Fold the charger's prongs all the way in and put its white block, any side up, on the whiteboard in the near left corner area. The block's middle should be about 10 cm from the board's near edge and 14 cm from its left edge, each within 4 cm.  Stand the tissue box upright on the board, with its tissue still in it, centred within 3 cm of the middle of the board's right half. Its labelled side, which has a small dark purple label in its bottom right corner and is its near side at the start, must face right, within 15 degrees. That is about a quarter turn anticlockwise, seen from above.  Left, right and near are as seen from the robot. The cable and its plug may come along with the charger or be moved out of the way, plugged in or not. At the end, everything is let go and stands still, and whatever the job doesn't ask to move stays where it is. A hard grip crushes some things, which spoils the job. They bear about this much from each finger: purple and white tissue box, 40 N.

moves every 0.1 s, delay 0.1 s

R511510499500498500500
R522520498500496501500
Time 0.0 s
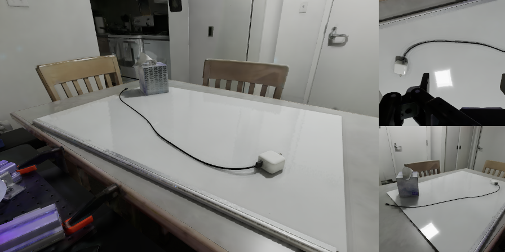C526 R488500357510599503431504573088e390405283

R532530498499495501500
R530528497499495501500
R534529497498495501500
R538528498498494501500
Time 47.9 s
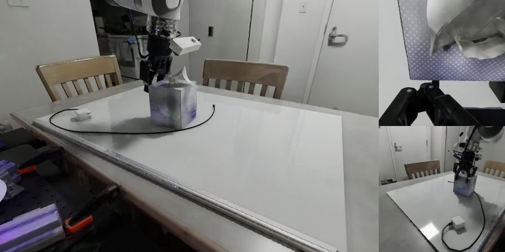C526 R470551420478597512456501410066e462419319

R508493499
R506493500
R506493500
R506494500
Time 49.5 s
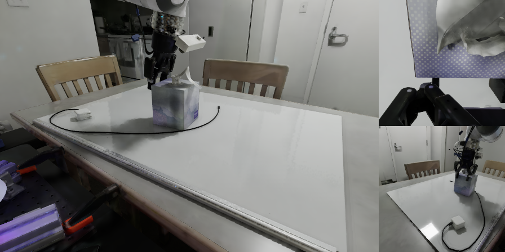C526 R473549419476596511457500410066e461419318

hold
hold
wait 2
R508500495
R518500491500499500500
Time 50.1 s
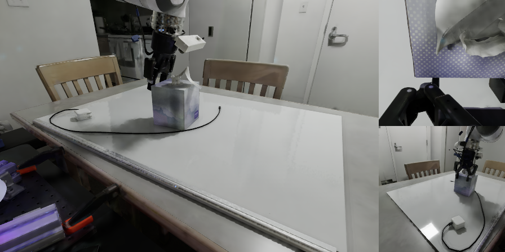C526 R473549419476597511457499410066e461419319

R531500484500498500500
R541499480
R540498482501498501500
R542498482
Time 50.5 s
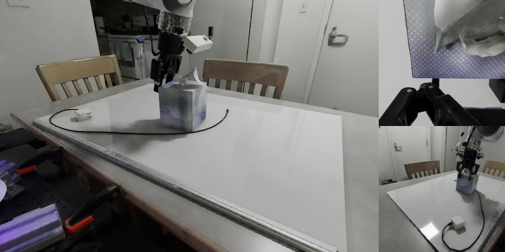C526 R480550415477597509459499409066e462419317

R542499484
R538500487
R540501488
R542502488502501502500
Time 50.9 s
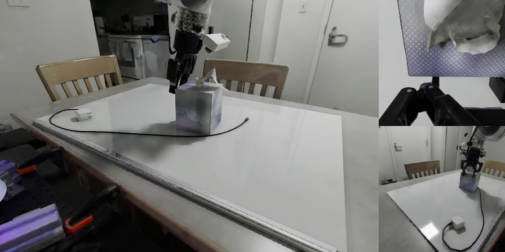C526 R492548408478597509459499409066e463419314

R538503490502502503500
R541504489502503503500
R543505489502504503500
R540506490502503503500
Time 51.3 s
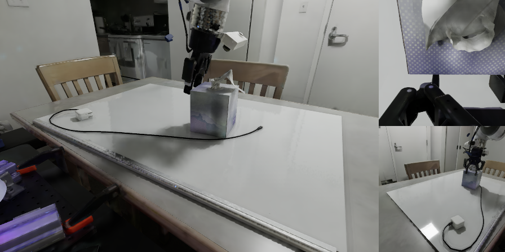C526 R503547404479597509457499410066e464421312

R542507489502504503500
R544508489502506503500
R540508490502506503500
R540509489502506503500
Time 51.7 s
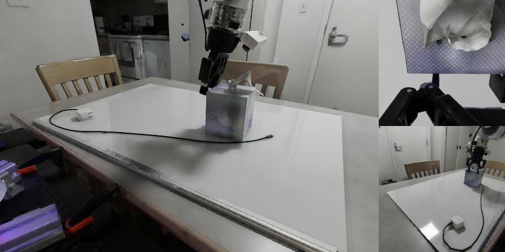C526 R515547400480597511453500412066e467423310

R539509489502506503500
R535510490502506503500e519521494
R531510491502506503500e517520495
R523510494502505504500
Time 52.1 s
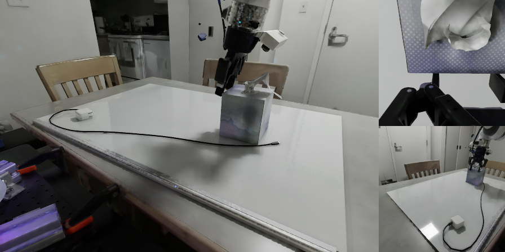C526 R526547396481597512447500415066e469425309

R517510496502504504500
R506506503501502504500
R497501507501501504500
R491488510501501504500
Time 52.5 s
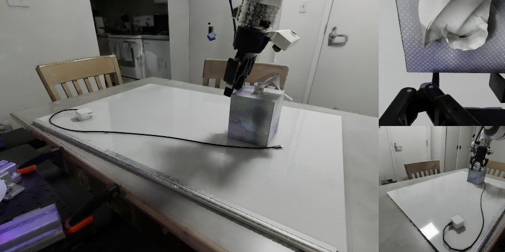C526 R530546394481597513444501417066e470426309

R488476511501501504500
R488461509501501503500
R489450506
R490445502
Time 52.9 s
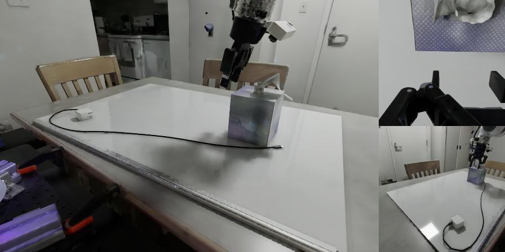C526 R528539399480597514445501417066e468424309

R491444499
R493462496
R496480494
R498495493500501503500
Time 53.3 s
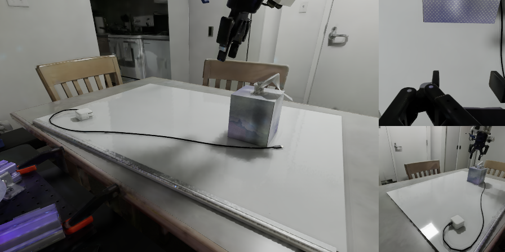C526 R525523400481597514444501417066e461418310

R499503494501501503500
R500504495501501504500
R500504497502501503500
R499503500502501503500
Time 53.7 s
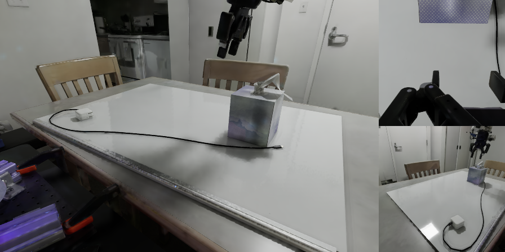C526 R525522398480597513444499417066e460417309

R499503503
R499502503
R500500503
R501499502
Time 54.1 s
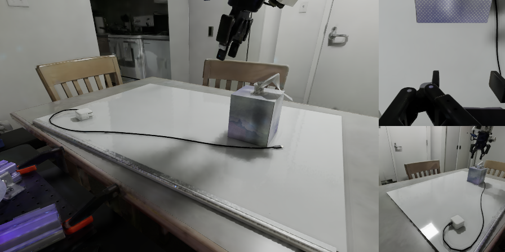C526 R525523398478596515443499418066e462418308

R502498501
R503498500
R503498500
R502499500
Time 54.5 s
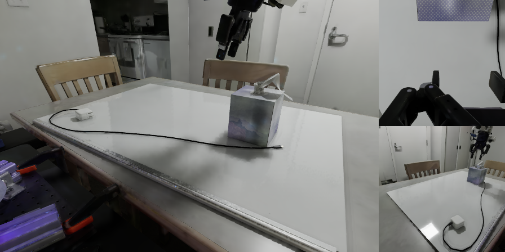C526 R525523399478596515443500418066e462418308

hold
hold
hold
hold
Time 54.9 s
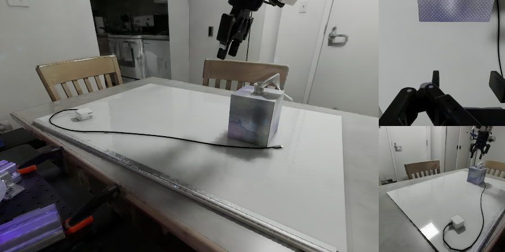C526 R525523399478596515443500418066e462418308

hold
hold
hold
hold
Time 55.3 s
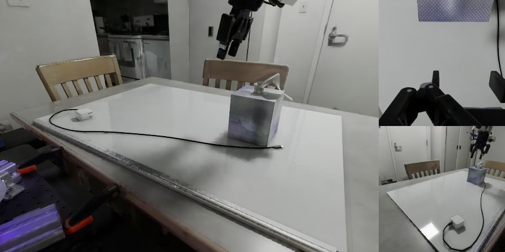C526 R525523399478596515443500418066e462418308

hold
hold
hold
hold
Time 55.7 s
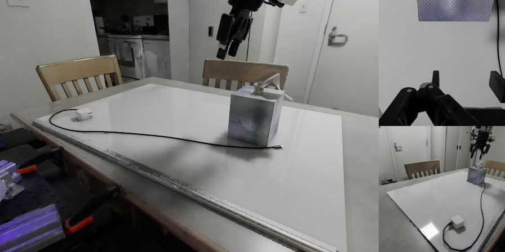C526 R525523399478596515443500418066e462418308

done
